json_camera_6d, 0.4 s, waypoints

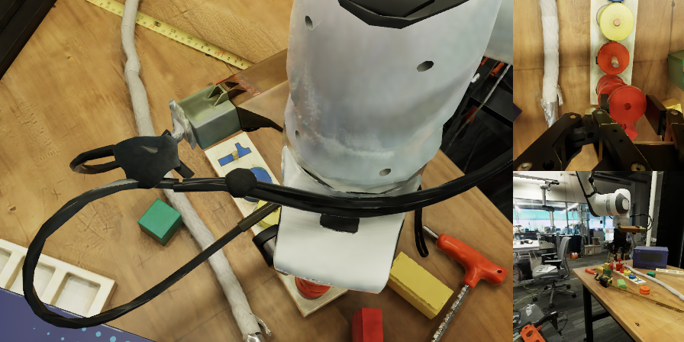R 63 69 502, 0 45 89, 86 -46 23, 36. Camera 560, 2 -47 -88
{"arm": {"position": [0.063, 0.069, 0.502], "rotation": [-0.510, -0.768, 0.387, 0.860, -0.457, 0.226], "gripper": 0.036}}

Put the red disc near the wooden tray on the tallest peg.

{"arm": {"position": [0.060, 0.079, 0.500], "rotation": [-0.513, -0.764, 0.392, 0.858, -0.446, 0.253], "gripper": 0.018}}
